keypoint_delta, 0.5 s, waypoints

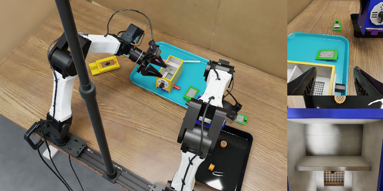R 231 931 542, 0 100 -3, -48 -3 -88, 70. L 67 915 748, 86 39 -34, -37 -1 -93, 51. Camera 1067, -1 83 56, 100 1 0

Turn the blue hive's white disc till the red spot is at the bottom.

R500500500480499463520501537 L541480377486479471507477475
